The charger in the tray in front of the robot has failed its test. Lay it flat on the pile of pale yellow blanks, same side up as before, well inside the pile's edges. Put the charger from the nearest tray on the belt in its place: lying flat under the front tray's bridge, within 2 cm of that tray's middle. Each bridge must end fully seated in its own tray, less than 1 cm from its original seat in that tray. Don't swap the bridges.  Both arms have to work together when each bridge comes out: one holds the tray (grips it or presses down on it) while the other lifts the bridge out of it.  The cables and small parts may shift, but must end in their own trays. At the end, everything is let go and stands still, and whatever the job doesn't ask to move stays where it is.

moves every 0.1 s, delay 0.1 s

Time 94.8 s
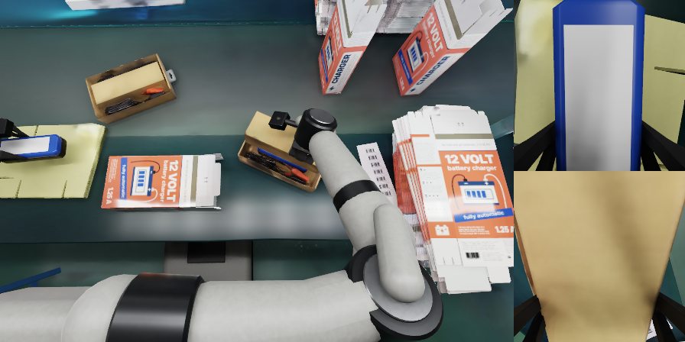C574 R530666317501600502543498590080e529571239 L326668319535594503510499401064e322578240

L491505502
R499501500 L490506502
L491504501
R499501500 L495502502
L496500503
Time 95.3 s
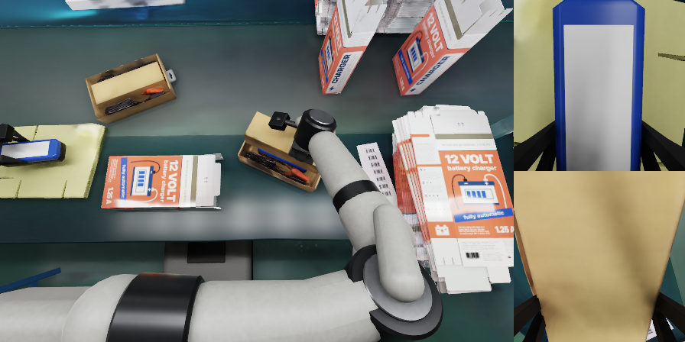C574 R530666317501600502544497590080e529571239 L323673318536593503510499400064e322581241

R500501500 L499500503
L498500503
R500501500 L497499504
L497499504
R500501499 L497499504
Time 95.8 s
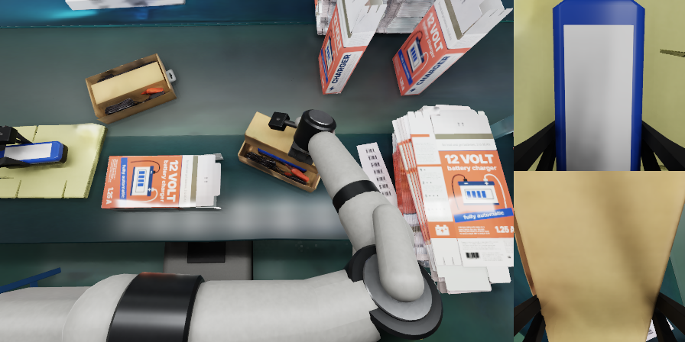C574 R530667317502600502544497590080e529571239 L323676318536593502509498400064e322583241

L498497504
L498495505
L498493506
L498493505
L498493504
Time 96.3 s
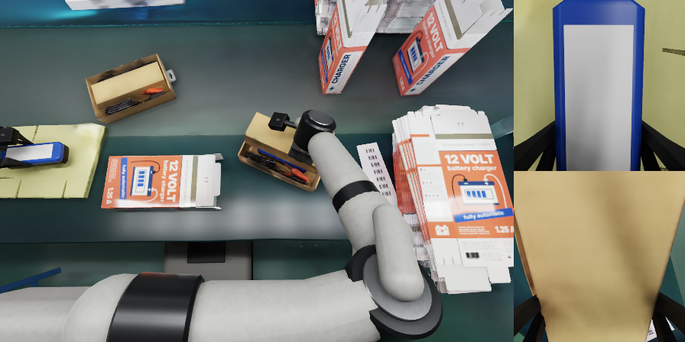C574 R530667317502600502544497590080e529571239 L322677318536593502509498400064e322584242

L498493504
L499494505
L499495503
L499496502
L498498501
hold
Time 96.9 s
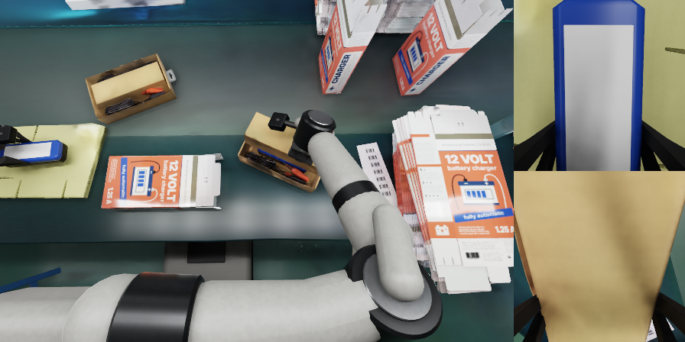C574 R530667317501600502544497590080e529571239 L322676319536593503509500400064e322584242

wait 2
R501502500501499500490 L501502500
R501503499 L502503500500499500490
R501505498 L501504500
R501505499 L500505499
R501505500 L500506498
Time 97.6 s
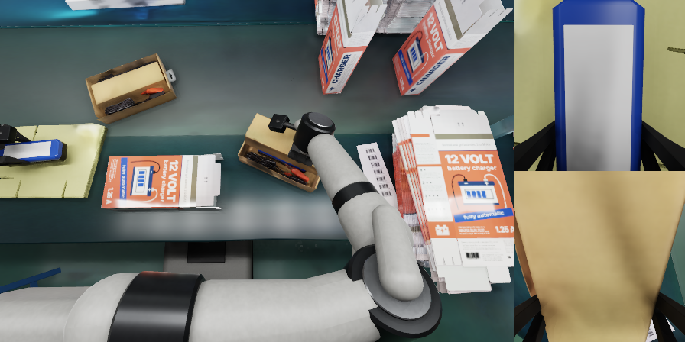C574 R530668316502600503543497590080e529572239 L322676319536593504510501400064e322584242

R500505501 L501506498
R500505501 L501507497
R499505502 L500507497
R500506502 L500508497
R501505502 L499508496
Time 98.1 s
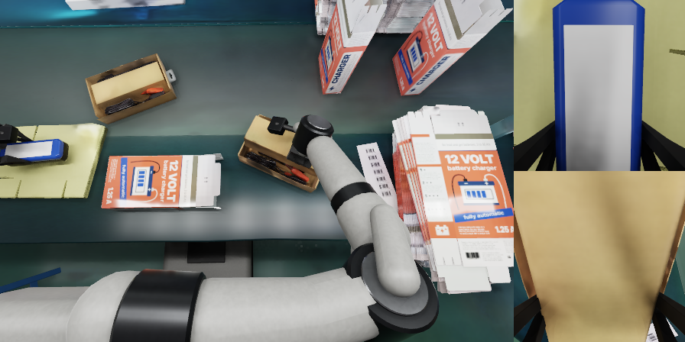C574 R530671316502600503543497590080e529573239 L323676320536593504509501400064e322584242

R501505502 L499507496
R501505502 L499507497
R501506502 L499507498
R500505502 L499508497
R500505502 L499507497
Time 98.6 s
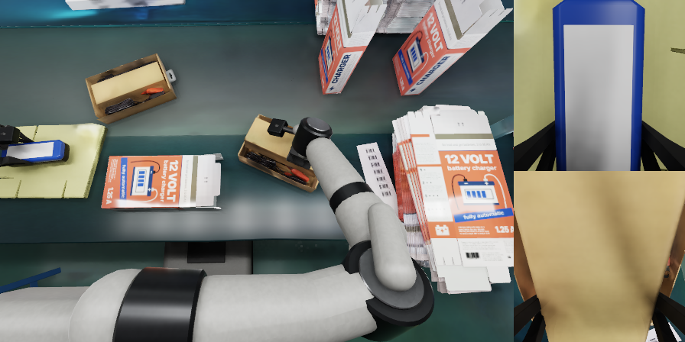C574 R529673316501600503543497590080e529574240 L322678320536593504510501400064e322585242

R501505503 L499507497
R501506502 L499507497
R501505503 L500507498
R501505503 L500506498
R501506502 L500506498
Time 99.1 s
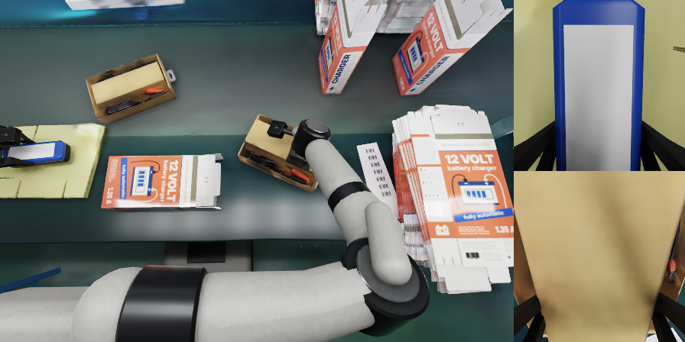C574 R529676315501600502544497590080e529576241 L322679320535593504510500401064e322586243

R501506502 L500507497
R501505502 L500507497
R500505502 L500507497
R500506503 L500506498
R501506503 L500506498
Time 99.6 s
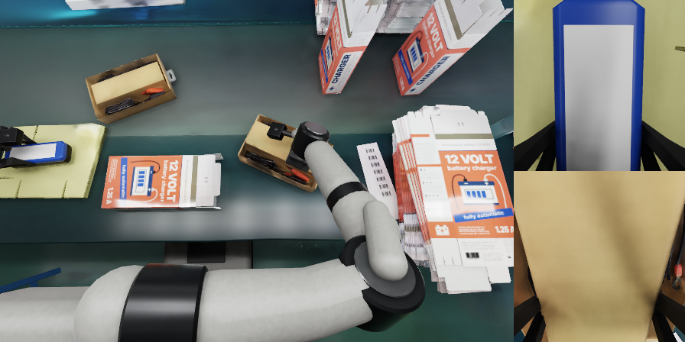C574 R529679315501600502544497590080e529577242 L322680320535593504510500401064e322587243

R501505502 L500506498
R501505502 L500507497
R501506503 L500507497
R500506503 L500507497
R500505503 L500507497
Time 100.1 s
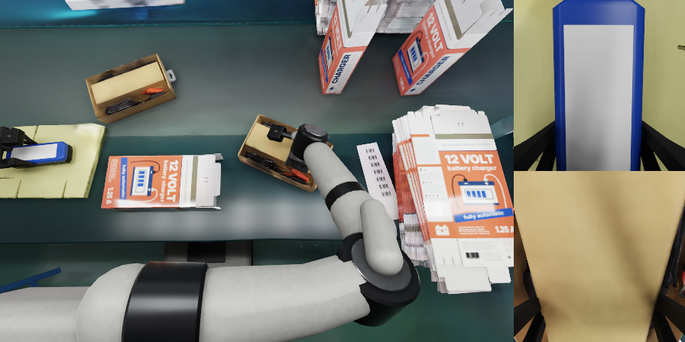C574 R529682315501600502544497590079e529579243 L322681320535593504510500401064e322587243

R501504503 L500507497
R501505503 L500506498
R501505503 L500506498
R500505503 L500506497
R501505503 L500508497
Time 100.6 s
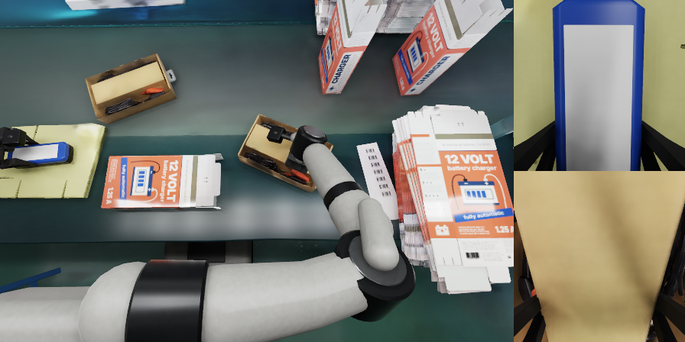C574 R529684315501600502543497590079e529580243 L322682320535593504510500401064e322588243

R501505503 L500509497
R501502503 L500507497
R500500500500500500490 L500500500
L500500500
hold
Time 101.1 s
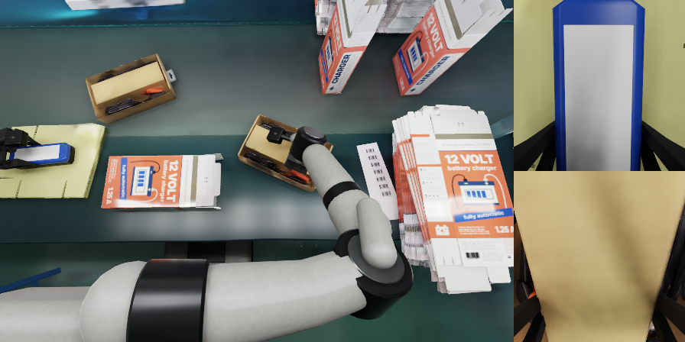C574 R529685315501600502543498590079e529581244 L322683320535593504510501401064e323589244

R502499502 L500502498
R502499502 L500502498
R502500503501500500514 L500502497499500500526
R502500504501500499511 L499502496499500500526
R502500504501500499509 L500503496499500500519
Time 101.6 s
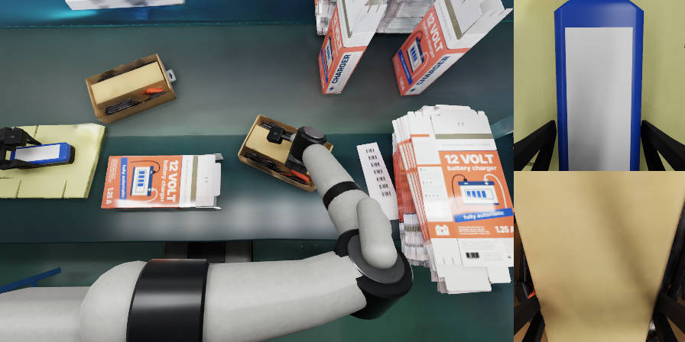C574 R529685315501600502543497590084e529581244 L322683320535593504510501401078e322589244

R501501502 L500504495
R501496502 L500497495
R501492501 L500489495
R501486501 L500476497
R503482501 L500469495
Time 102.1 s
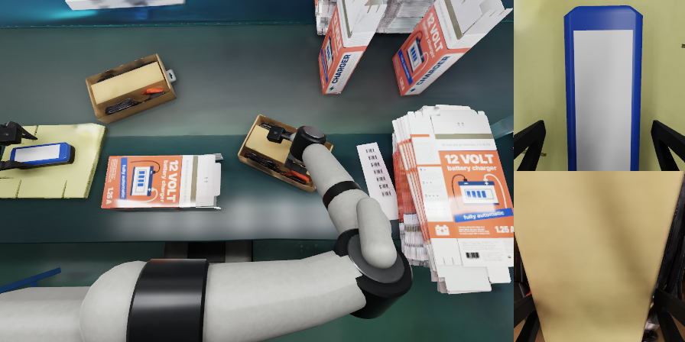C574 R530684316502600503543496590088e529581243 L322678321535593506510502401088e322586243

R503485501 L498477495
R501479499 L497474495
R499470498 L500469494
R498465503 L501474495
R498470504 L498486496
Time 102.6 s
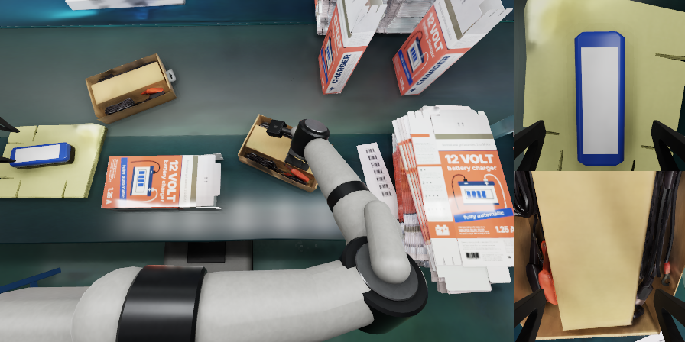C574 R529674317502600504543495590088e529576241 L322662321535593505509502400088e322577239

R495477502 L500496495
R495481501 L502500494
R497484500 L502500495
R499490499 L500500495
R499492499 L500503495
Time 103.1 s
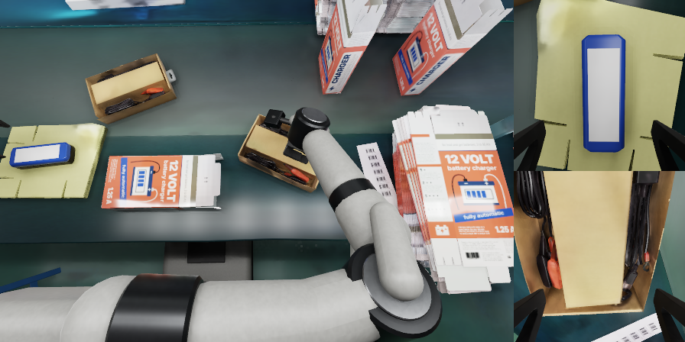C574 R527665319503600505543495590088e528571239 L321657321535594506510503401088e322573238

R498492499 L501505495
R498491500 L501505495
R498491500 L501505495
R499492499 L501505495
R499492499 L501505496
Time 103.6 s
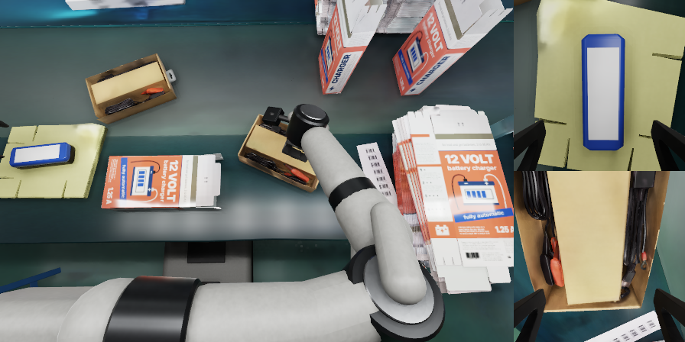C574 R526662319502600504543495590088e528570239 L321657321535594506510502401088e322573237

R499492499 L501503497
R499494499 L501502498
R500496499 L501502498
R500497499 L499501499
R500497499
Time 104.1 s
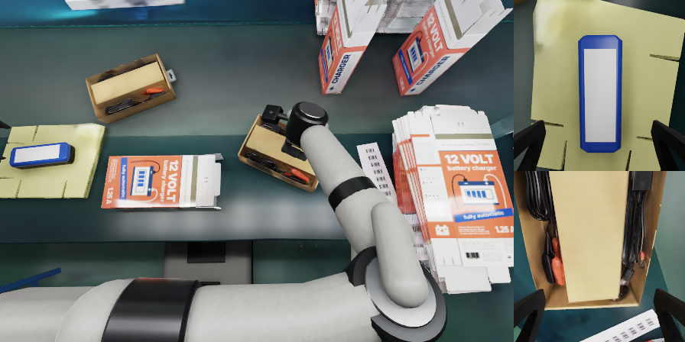C574 R526661319503600505543495590088e528569239 L322658320535594505510501400088e322573237

R500497499
R500497499
R501498499
hold
hold
hold
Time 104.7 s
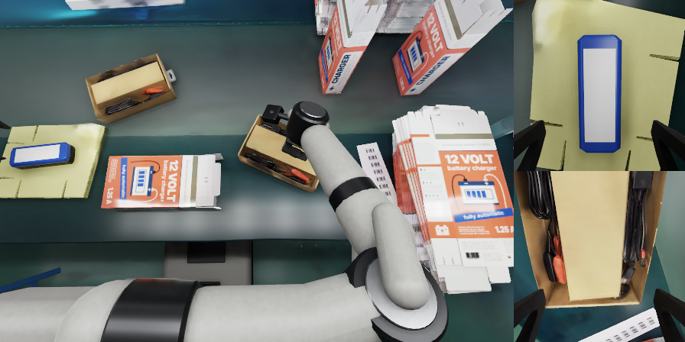C574 R526660319502600504543495590088e528569239 L322658320535594505510501400088e322573237

hold
hold
hold
hold
hold
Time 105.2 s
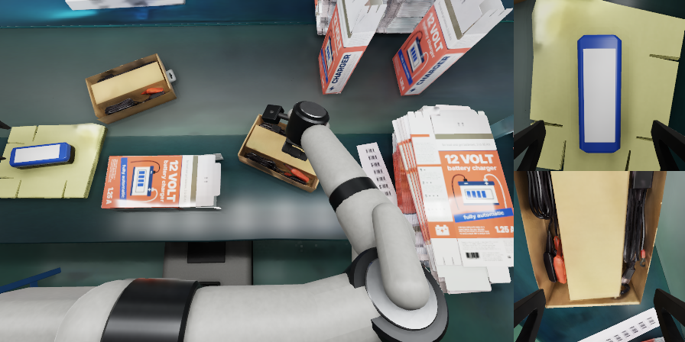C574 R526660319502600504543495590088e528569239 L322658320535594505510501400088e322573237

hold
hold
hold
hold
hold
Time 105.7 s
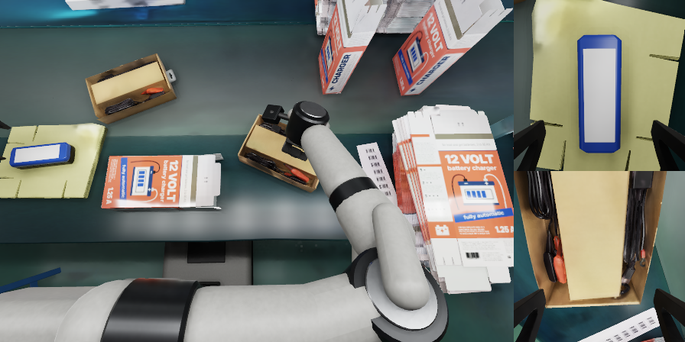C574 R526660319502600504543495590088e528569238 L322658320535594505510501400088e322573237

done
